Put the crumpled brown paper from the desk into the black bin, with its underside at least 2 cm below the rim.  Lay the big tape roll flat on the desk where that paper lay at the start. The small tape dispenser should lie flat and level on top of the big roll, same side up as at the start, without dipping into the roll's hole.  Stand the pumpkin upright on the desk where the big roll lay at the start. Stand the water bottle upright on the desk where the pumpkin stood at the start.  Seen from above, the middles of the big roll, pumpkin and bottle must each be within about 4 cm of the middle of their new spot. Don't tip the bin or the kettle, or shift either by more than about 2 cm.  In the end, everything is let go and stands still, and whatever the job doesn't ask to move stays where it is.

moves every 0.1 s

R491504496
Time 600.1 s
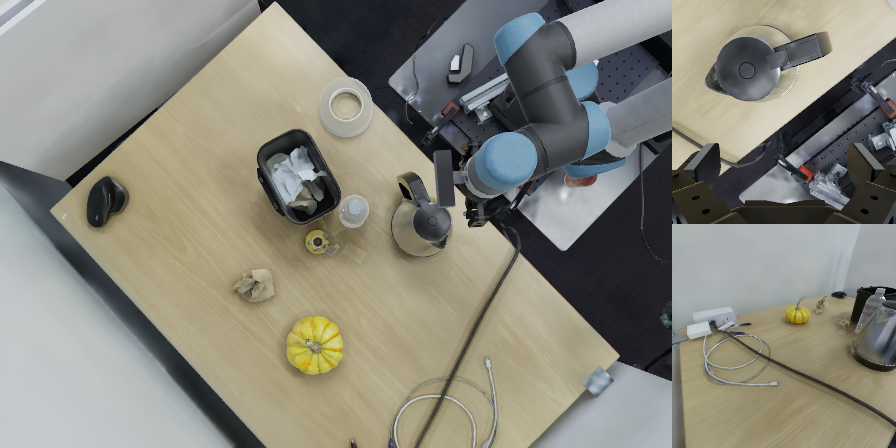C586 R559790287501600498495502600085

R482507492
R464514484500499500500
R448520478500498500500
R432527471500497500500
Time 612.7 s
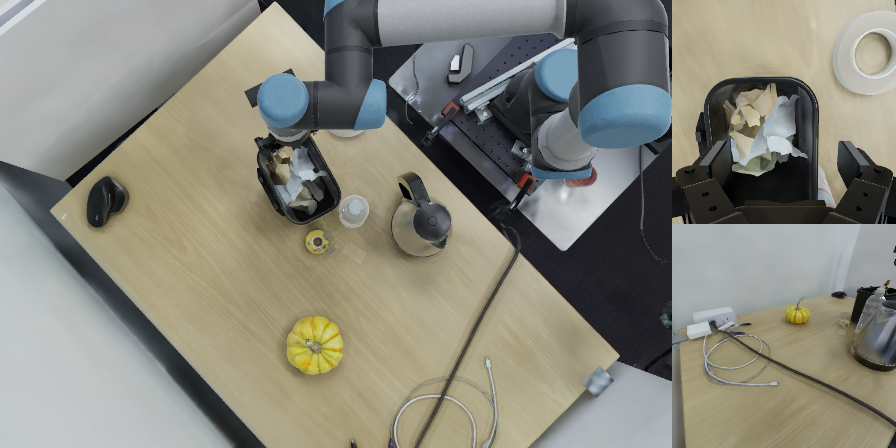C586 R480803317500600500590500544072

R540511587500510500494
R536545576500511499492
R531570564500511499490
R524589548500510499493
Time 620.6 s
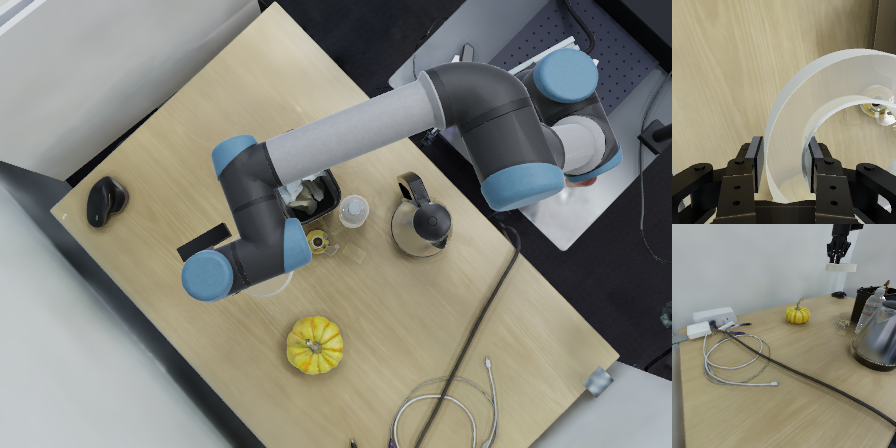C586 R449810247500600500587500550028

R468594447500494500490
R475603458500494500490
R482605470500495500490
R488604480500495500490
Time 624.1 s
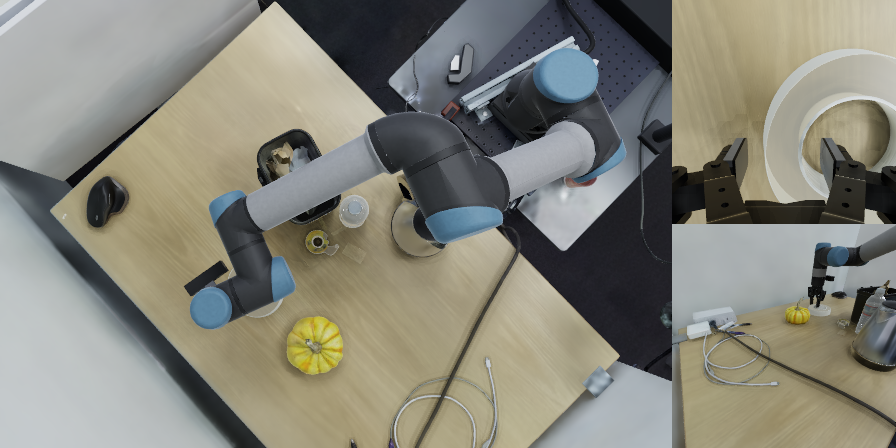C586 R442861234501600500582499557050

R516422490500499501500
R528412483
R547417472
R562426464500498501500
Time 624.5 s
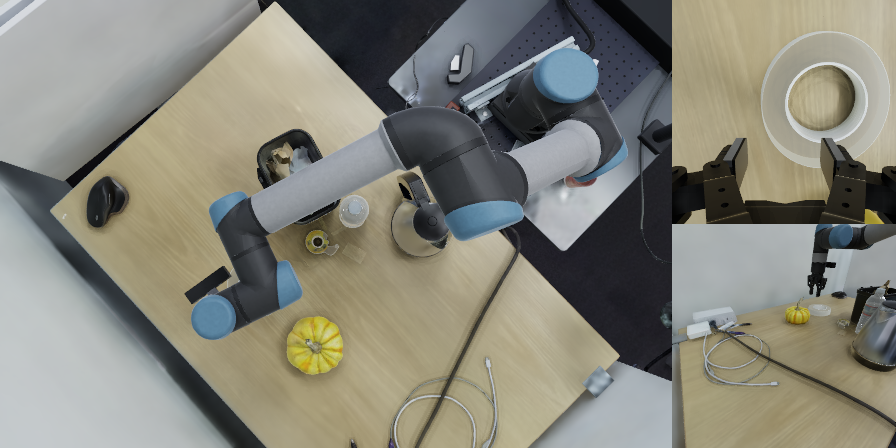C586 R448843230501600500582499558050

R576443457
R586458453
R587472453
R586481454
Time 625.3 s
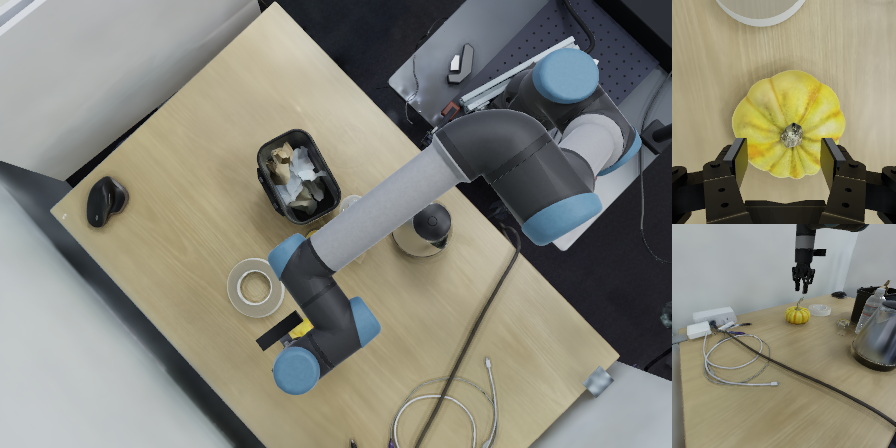C586 R483833210501600500580499559050

R520504489
R511501494
R505498497
R502496499
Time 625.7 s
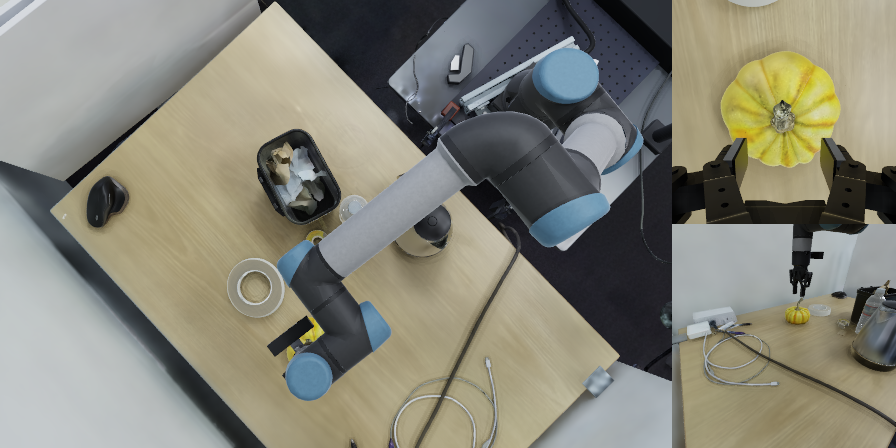C586 R487835207501600500580499560050

R501495500
R500495501
R500496501
R499497501
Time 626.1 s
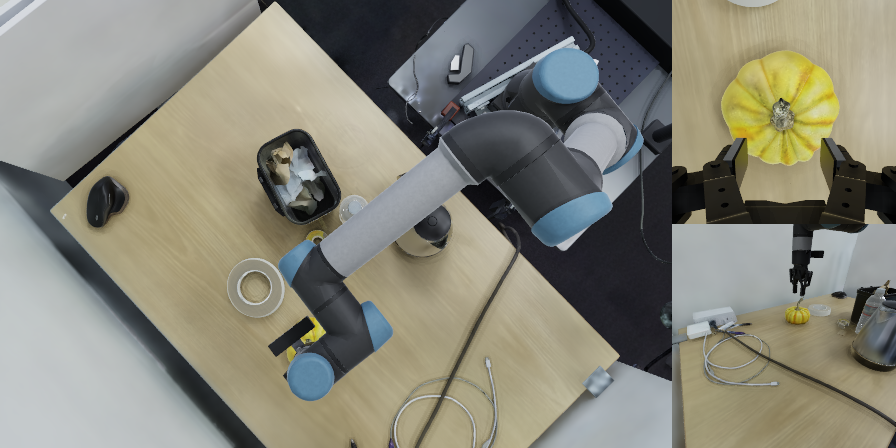C586 R487834207500600500580500560050

R499499500
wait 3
R498510501
R497519501
R497530501
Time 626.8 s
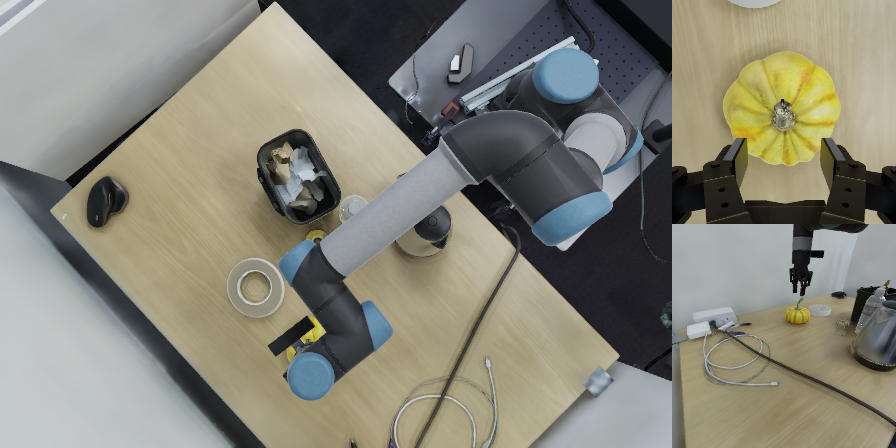C586 R487835207499600500580500560050

R498539501
R499539501
R499536501
R500531501
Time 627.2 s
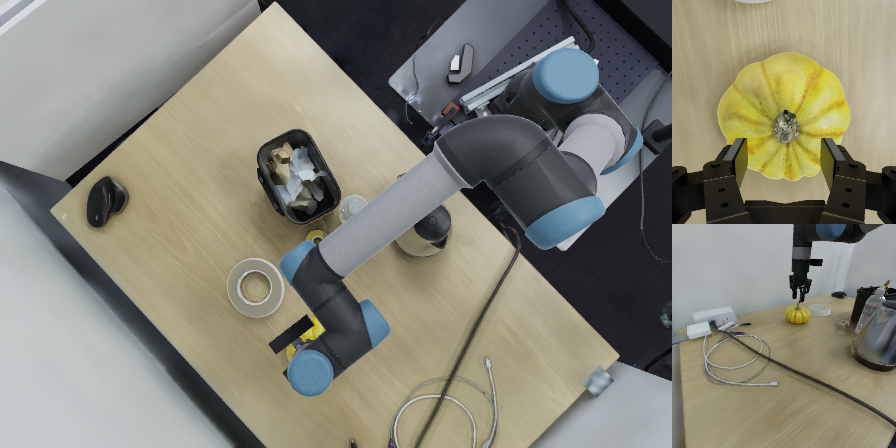C586 R486842207499600500580501560050

R500527501
R501521502
R501516502
R501511502500500499460
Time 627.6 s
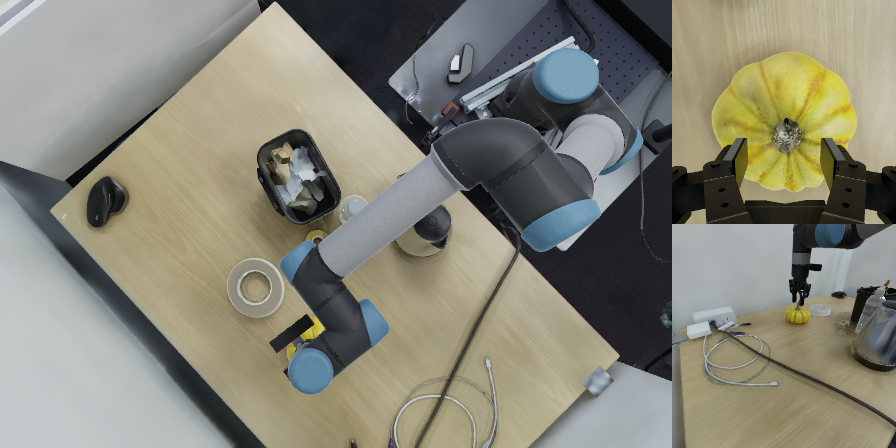C586 R486846207499600500580501560050

R501508501500500499460
R501507501500500499460
R501505501
R500504501500499499460
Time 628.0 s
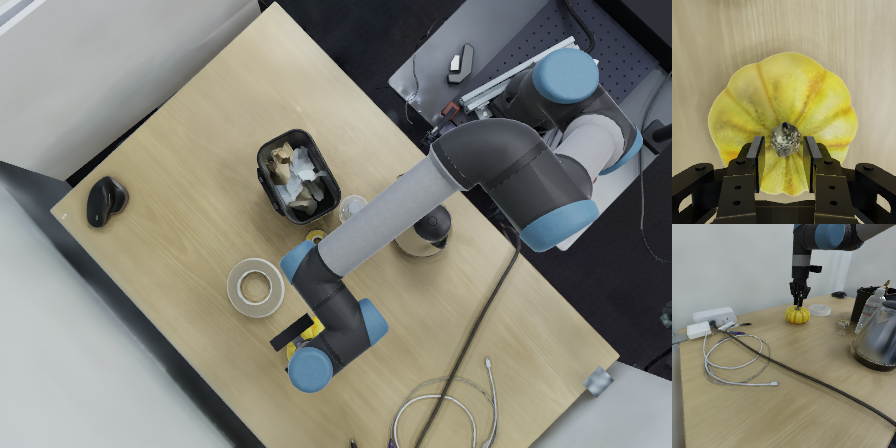C586 R487848208500600500580500560020

R500502500500499499473
R500500500500500500488
R501499501500500500489
R501499501500500500489
R501499501500500500489
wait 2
R501488500
R501478500
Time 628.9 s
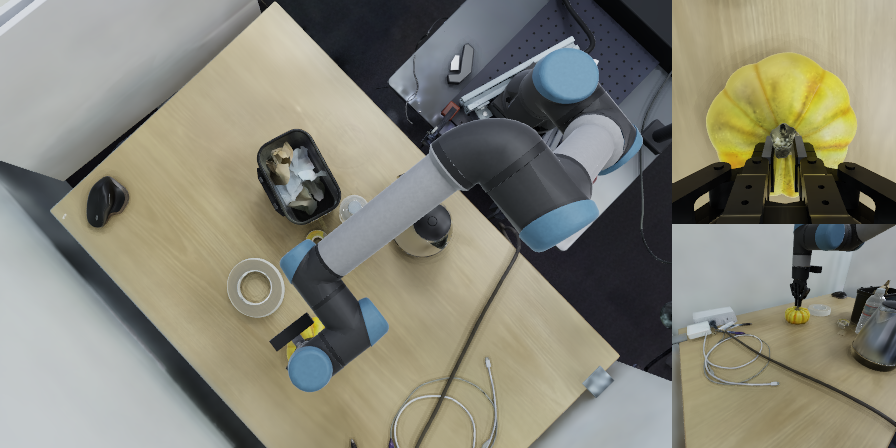C586 R487848208500600500580500560011

R501456501500499500490
R501436501500498500490
R501414505500497501490
R502399509500496501490
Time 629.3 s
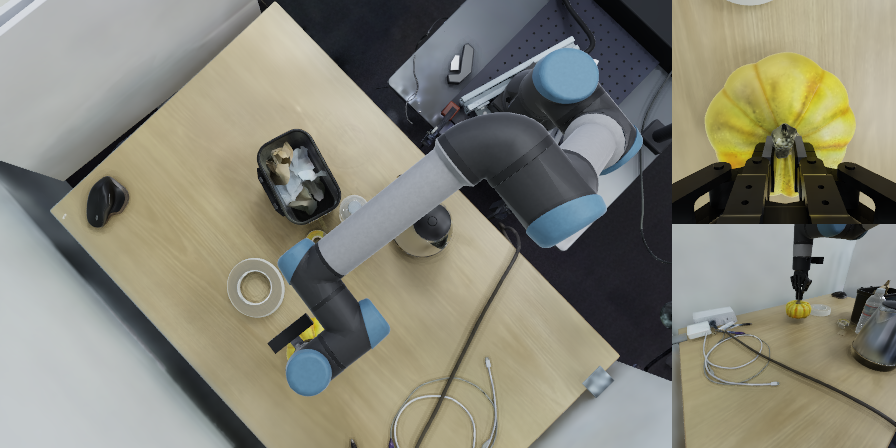C586 R487837209501600501579499561011

R506391519499496501490
R509387528499495501490
R514392543499495501490
R519398555499495501490
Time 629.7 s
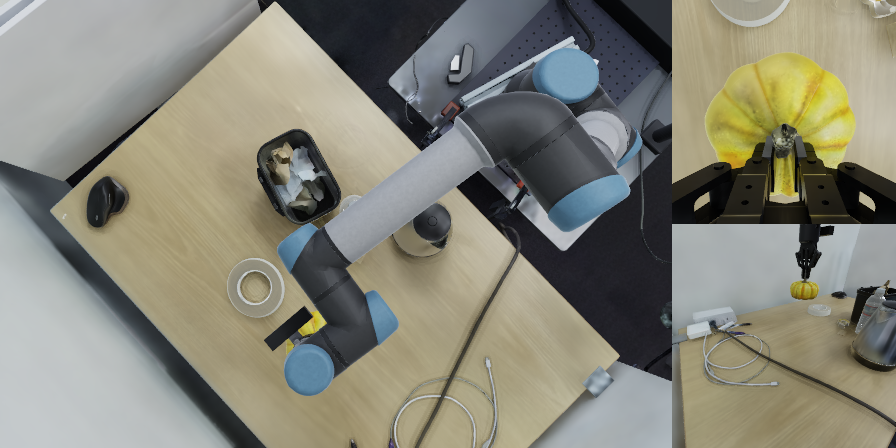C586 R489813215501600501577498564011

R524412570499495501490
R529424581499495501490
R533441590499495501490
R535454597499495501490
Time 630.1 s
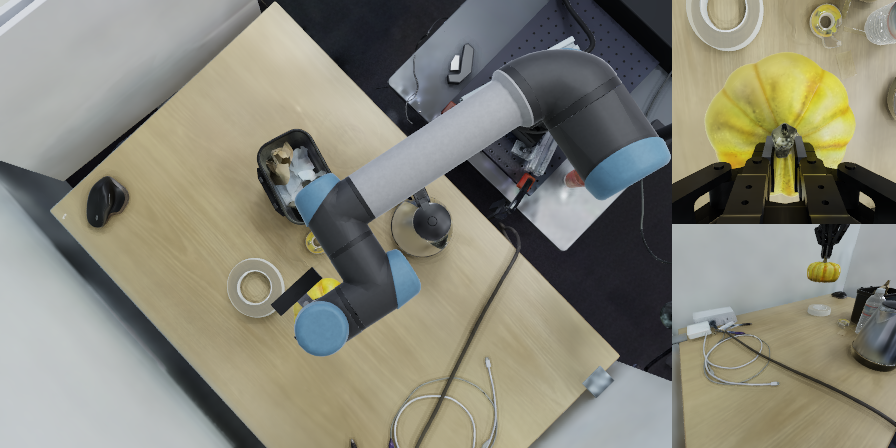C586 R495795233501600500574499567011

R537468601500495501490
R538478604500496501490
R537485605500496501490
R536490606500496502490
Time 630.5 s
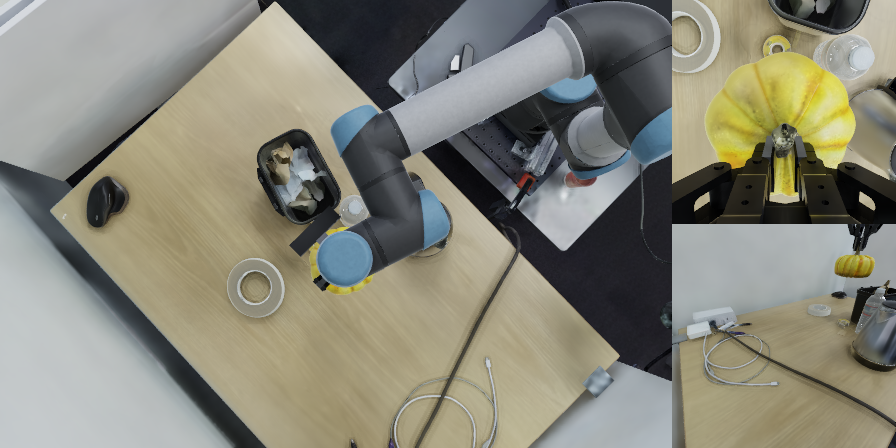C586 R503790258502600500572499570011

R533492607499496502490
R531494608499496502490
R527494609500497501490
R524495609500497501490
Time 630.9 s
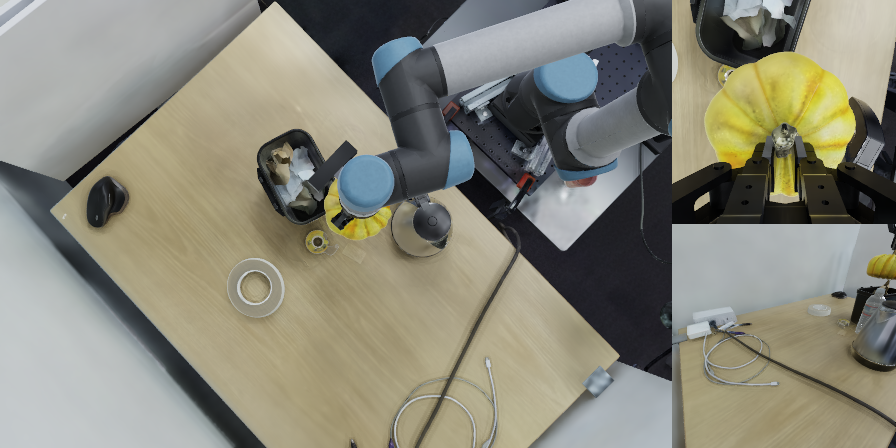C586 R511790284501600500569499572011

R517495609500496501490
R512495610500496501490
R502496610500495501490
R494497610500495501490
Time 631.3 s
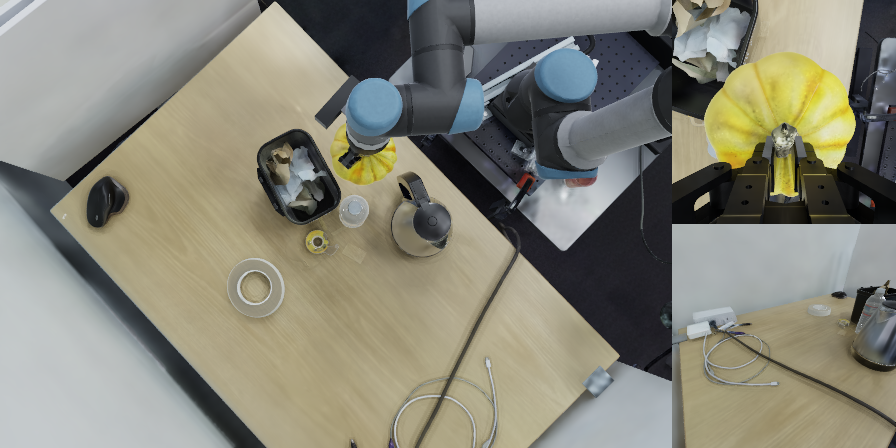C586 R513790311501600500567499574011

R486512604500494501490
R481526598500494501490
R481549583500494501490
R482568569500494501490
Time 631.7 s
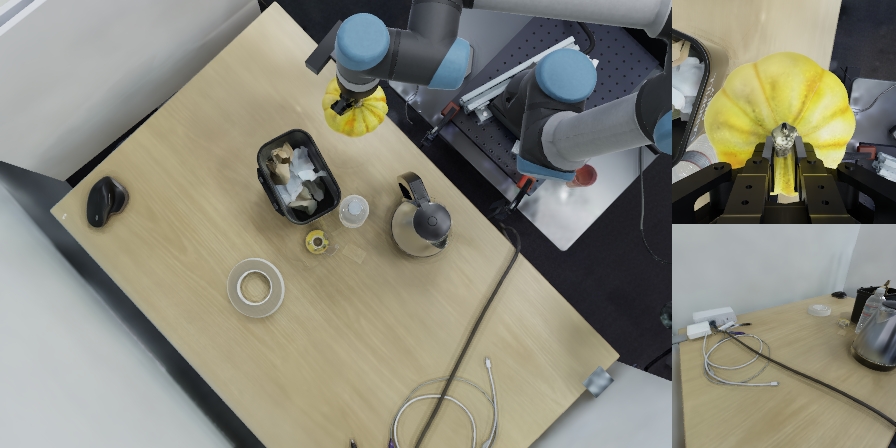C586 R509794332501600500564500577011

R486584552500495501490
R490595538500495501490
R493596526500496501490
R496595517501496501490
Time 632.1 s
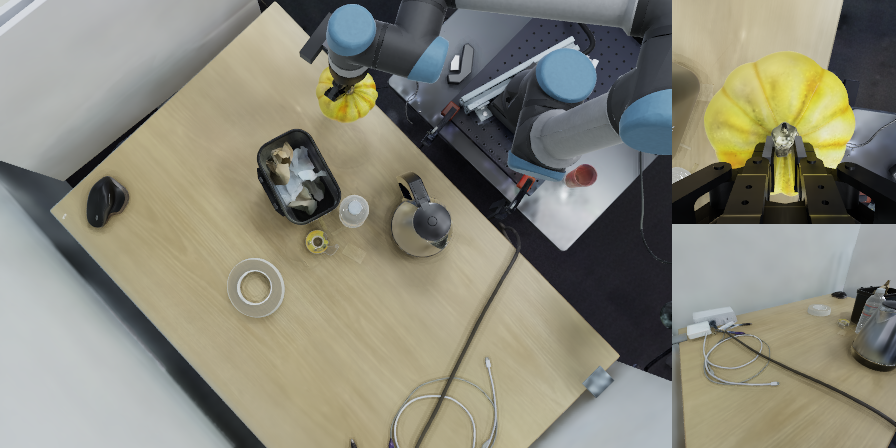C586 R506818345501600499560500580011

R498583510
R499573505
R500556503
R500542502
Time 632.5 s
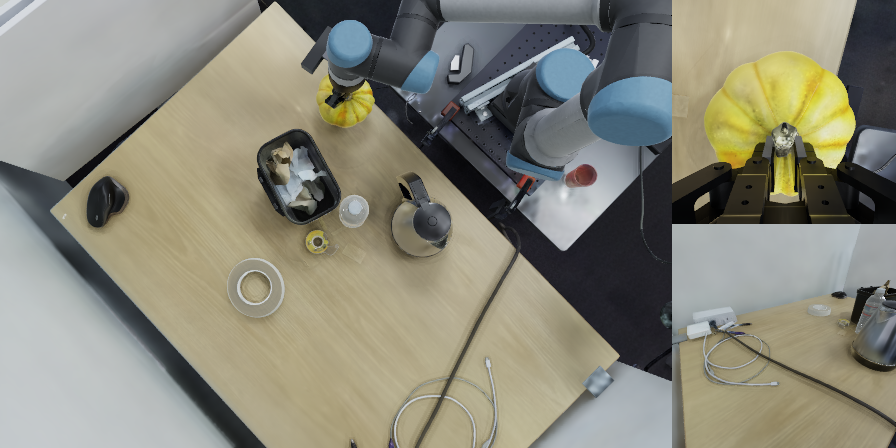C586 R506837347500600500558500581011

R500526501
R499514501
R499506501
R499501501
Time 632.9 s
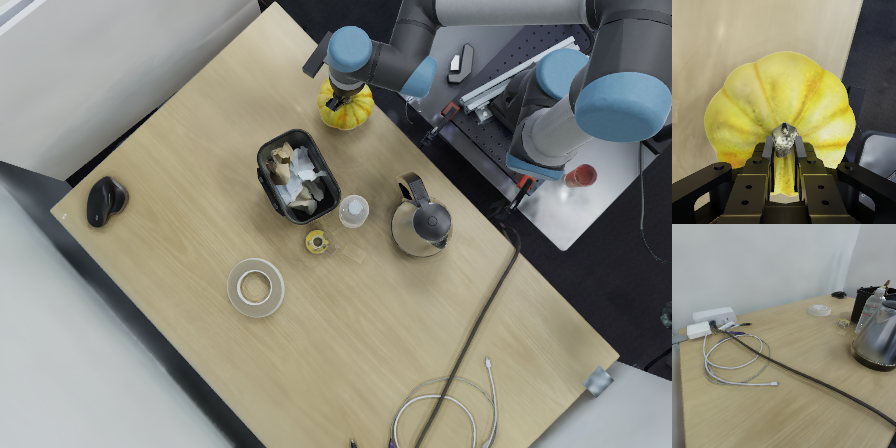C586 R506842347500600500558500581011

hold
R499498501
R499498501
R499498501
R499498500
R499498500
R499498500
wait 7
R500505500
R500510500
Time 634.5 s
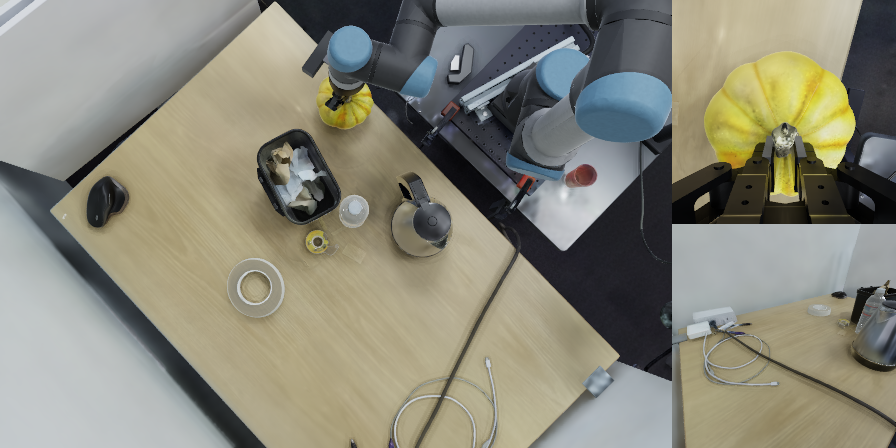C586 R505842347500600500558500581011

R500513500
R501516499
R501516499
R502515499
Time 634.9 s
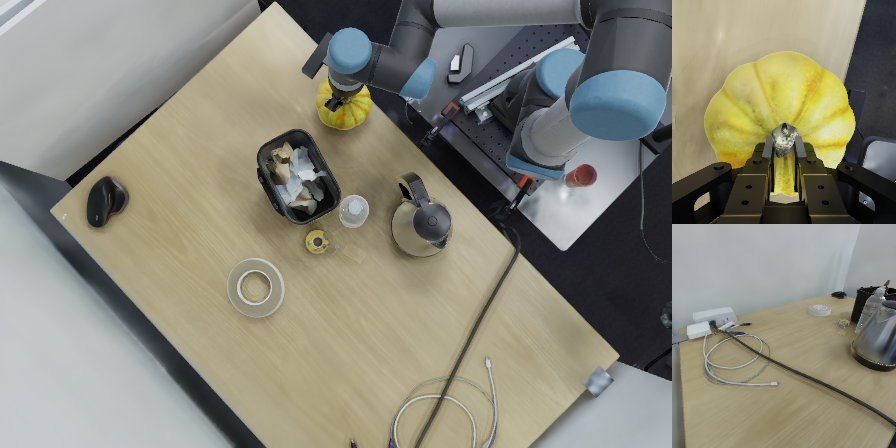C586 R505844347499600501558500581011

R502512499499499499531
R502509499499499499531
R502506499499499499531
R502505500499500499531
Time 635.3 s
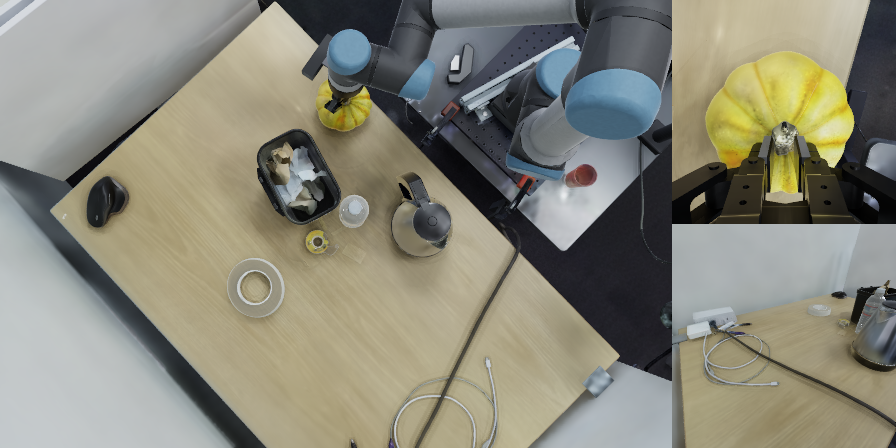C586 R505846347499600500558500582023

R502494500500500499527
R502483500500500499512
R502462499
R501442499
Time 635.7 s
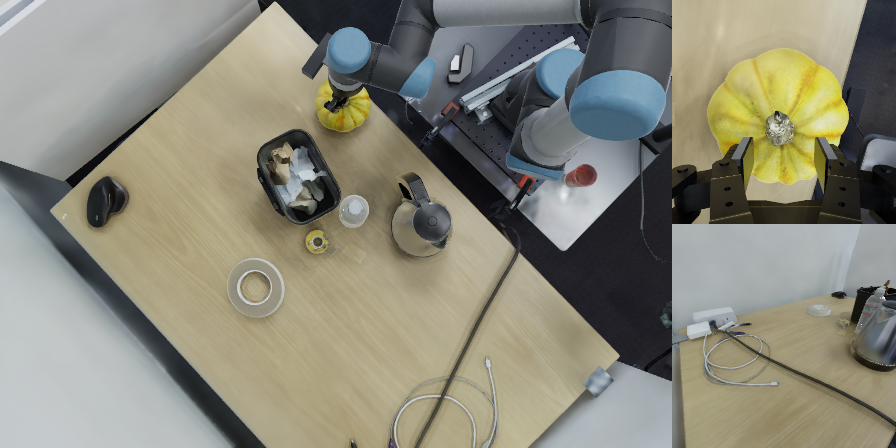C586 R505843347500600500558500582042

R501427485500497500505
R502417472500495500505
R504423448500493500508
R505432429500492501508
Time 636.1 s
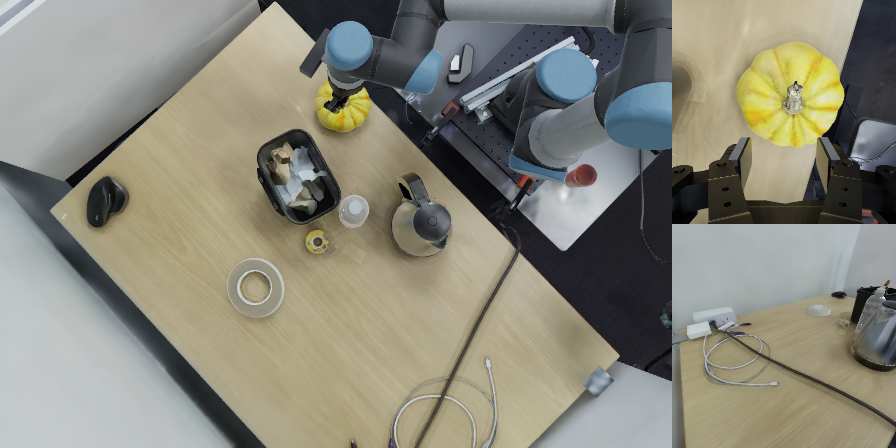C586 R505825341501600500555500584046

R506448413500493501508
R507461402500493501506
R507473396500494500506
R508481392500495500500
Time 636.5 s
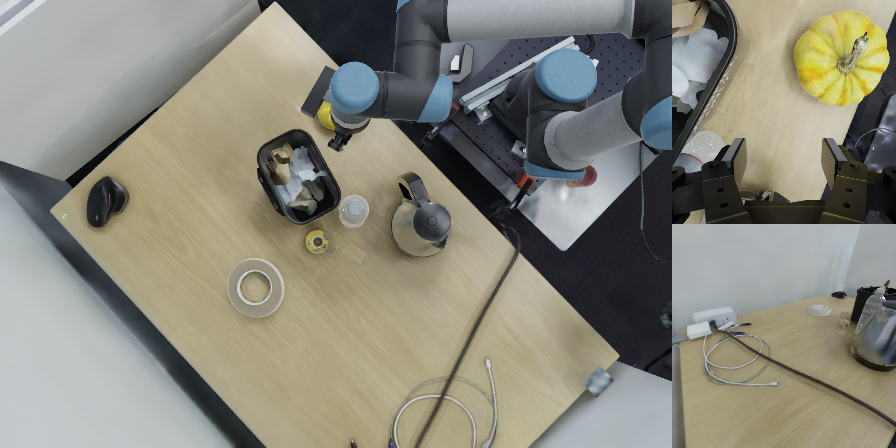C586 R506815318500600500550500587052

R507488396500495500505
R507493400500496500500
R507499413500496500505
R506503424500496500500
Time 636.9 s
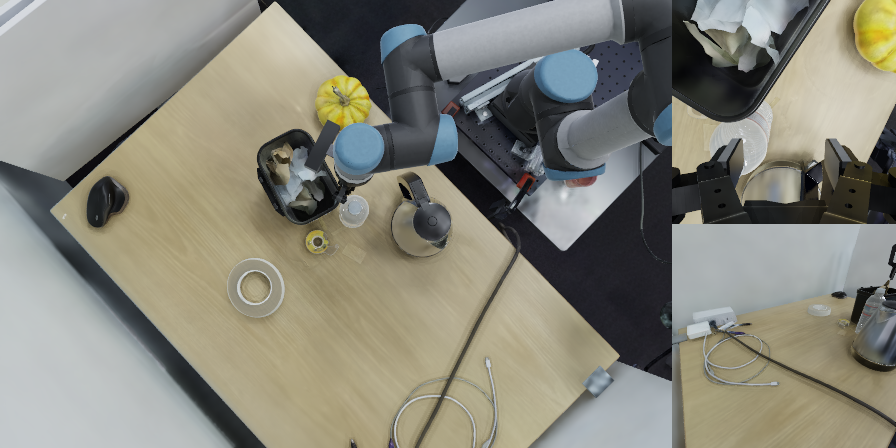C586 R508813295500600500546500589056

R505508444500496500505
R503511460500496500500
R502509475500497500500
R501506486
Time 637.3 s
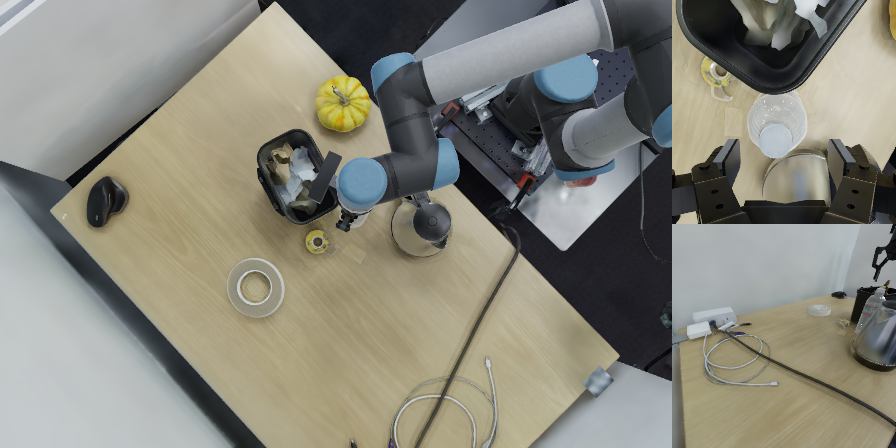C586 R509815284500600500543500590060

R500503492
R499501496
R499500497
hold
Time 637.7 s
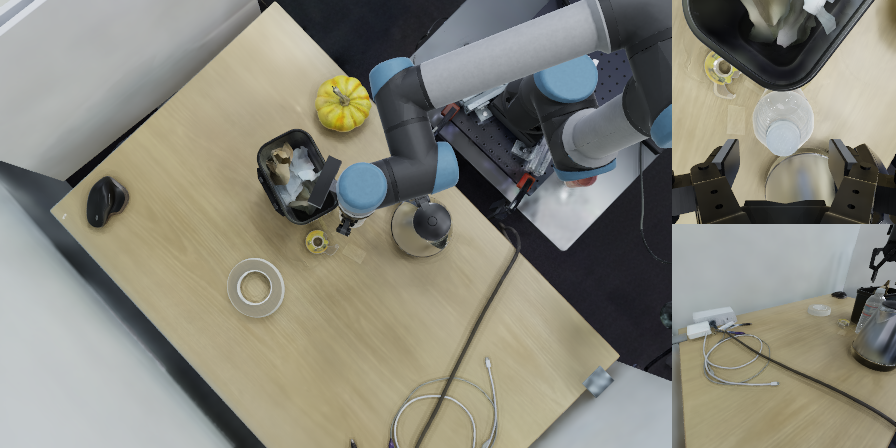C586 R509816282500600500543500590060

hold
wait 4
R501507501
R502515500
R502519500
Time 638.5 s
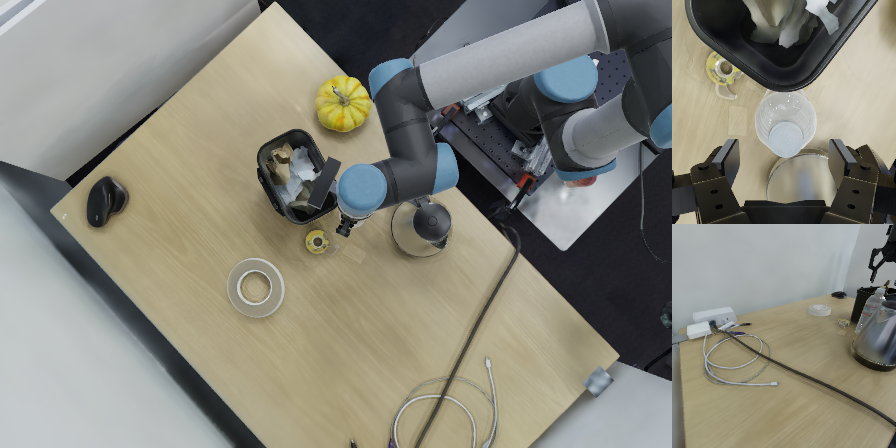C586 R509817282500600500543500590060

R502522500
R502521501
R502519501
R502515501
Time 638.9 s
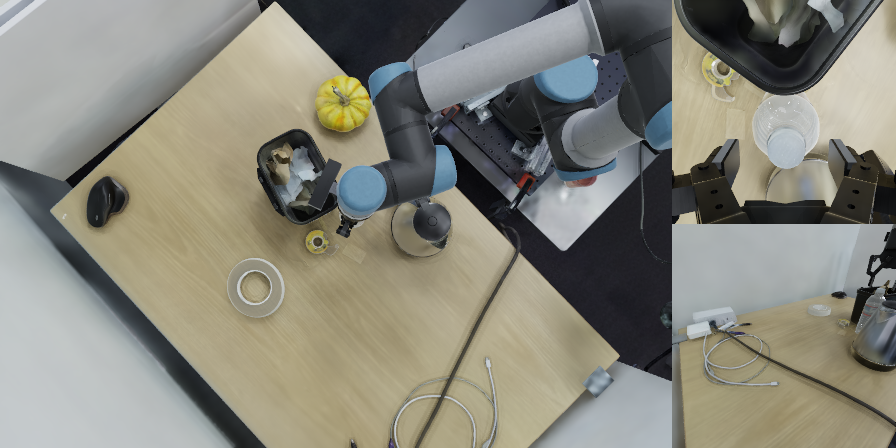C586 R509821282500600500543500590060

R502511501
R502507501500500500460
R502504500500500499460
R501503500500500499460
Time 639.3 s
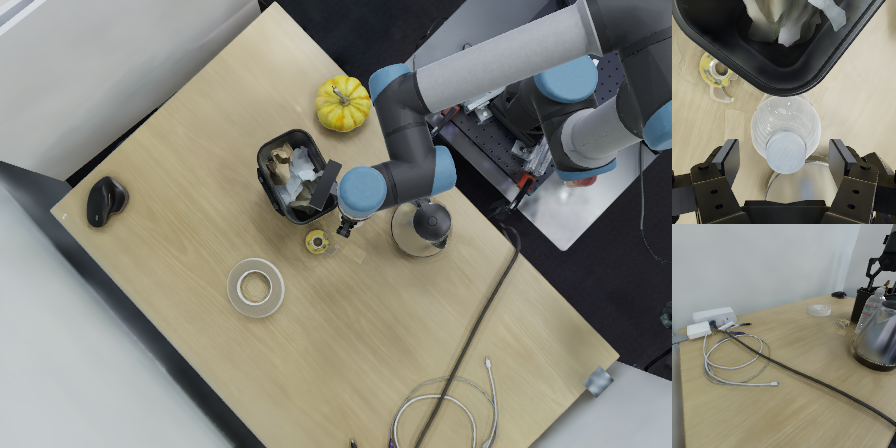C586 R509823282500600500543501590056

R501502500
R501501501500500500460
R501500501500500500463
R501500501500500500475
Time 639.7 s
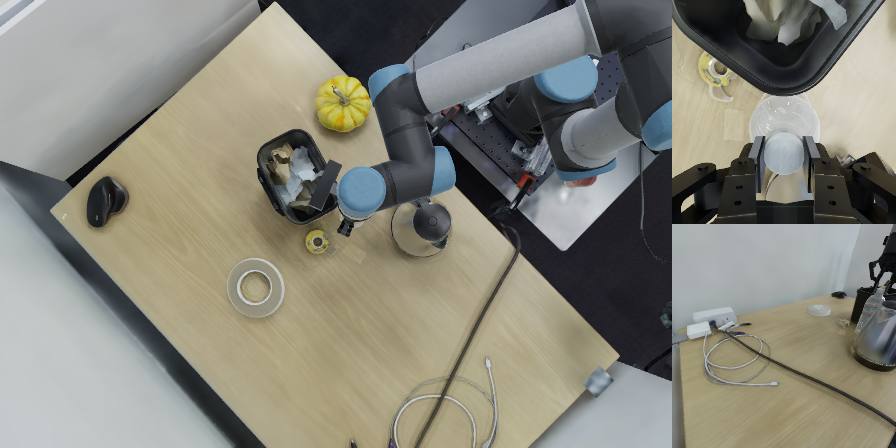C586 R509823282500600500543500590025

R501499501500500500475
R501499500501500500475
R501491500501498500490
R502483500500496500490
R502473492500486500490
R502464484500476500490
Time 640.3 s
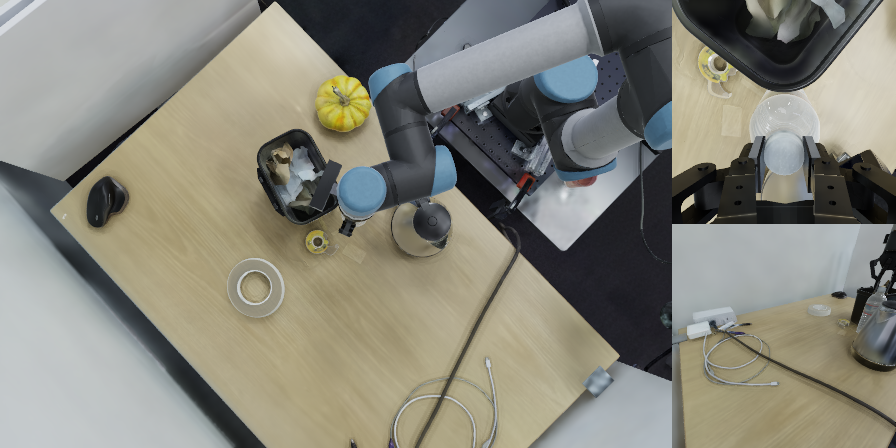C586 R510821282501600500539500592025

R495461462500466501490
R489460442500458501490
R481467424500457501490
R475474411500458501490
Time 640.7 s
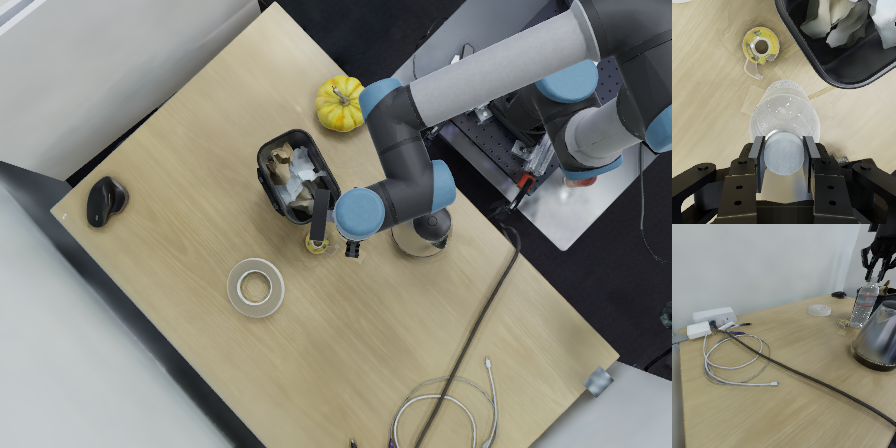C586 R508813270501600500509500600025

R471483404500459501490
R468489400499459501490
R466493398499460501490
R465495397499461501490
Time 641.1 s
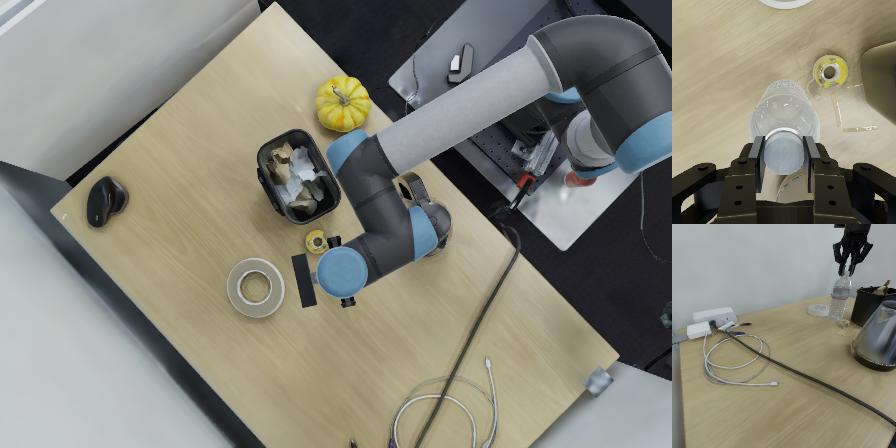C586 R500810247501600500475500597025

R465499396500461501490
R465502396500461501490
R469508406500461501490
R472513415500460501490
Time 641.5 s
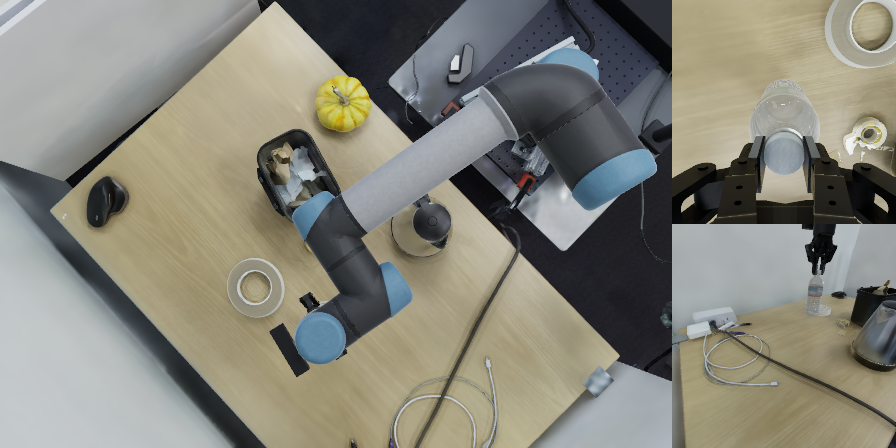C586 R492812223501600500445500584025

R479517435499463501490
R484519452499466501490
R490516470499473501490
R494513482500479501490
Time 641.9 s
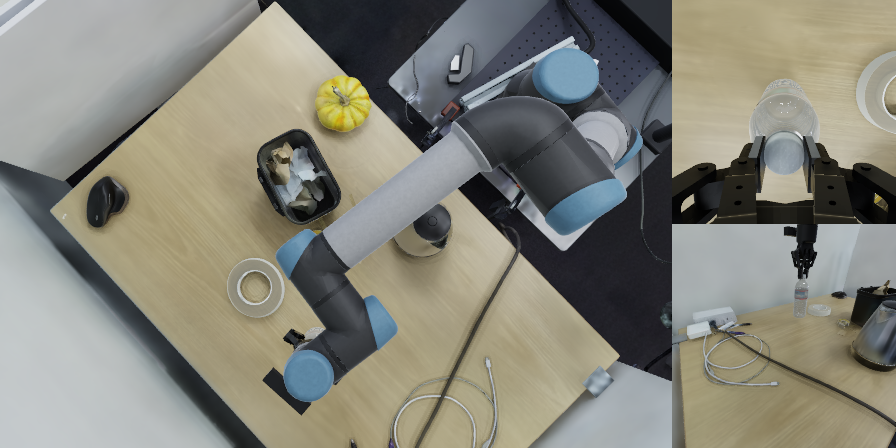C586 R488817210501600500424500565025

R496507489500487501490
R497503494500492501490
R498499496500496501490
R498497497
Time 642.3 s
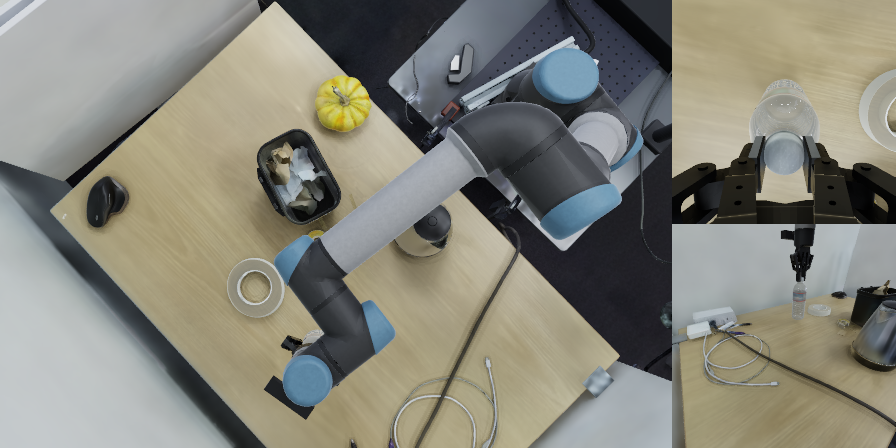C586 R487819209501600501419500558025

R498496498
R498496498
R499496498
R499497499
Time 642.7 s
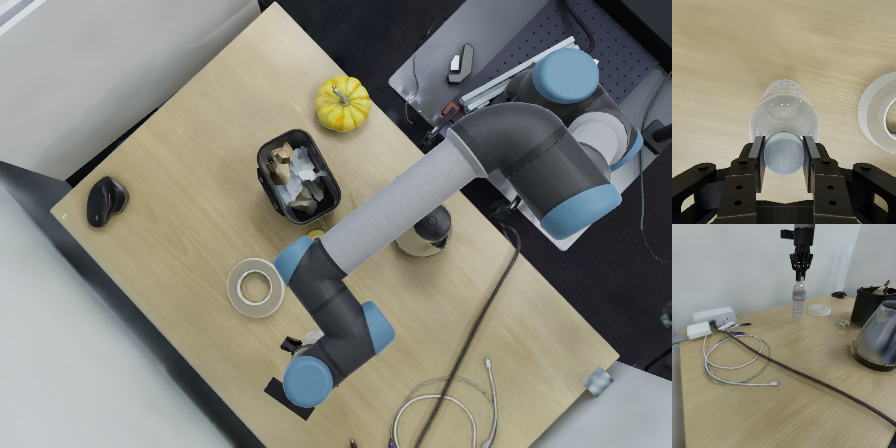C586 R487818208500600501418500558025

R499498499
hold
hold
hold
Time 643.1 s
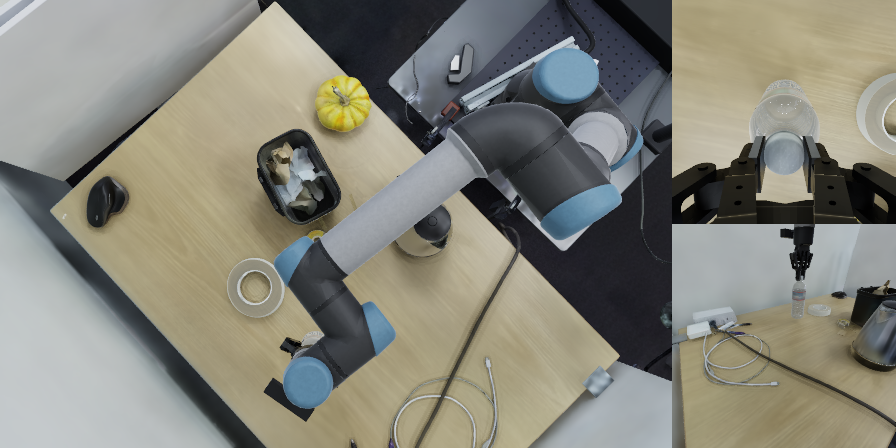C586 R487818208500600500418500558025

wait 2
R501506500
R501510500
R501514500
R501516501
R501516501
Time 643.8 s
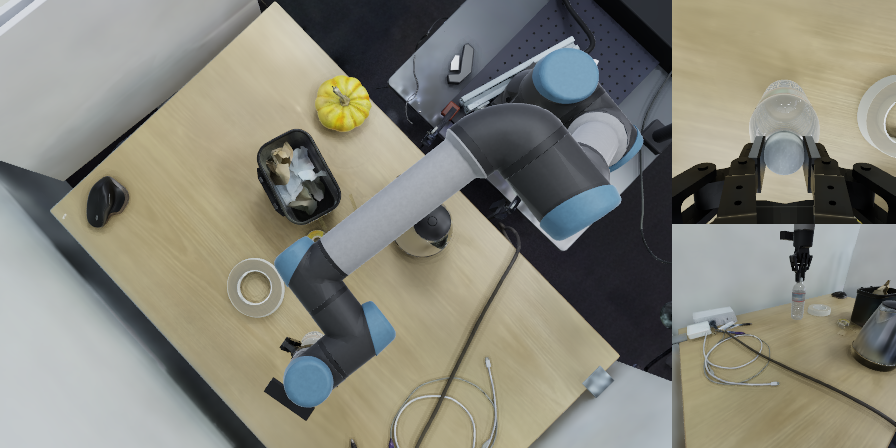C586 R487820208499600500418499558025

R501515501
R501511501500500499530
R501508501500500499530
R501505501500500499530
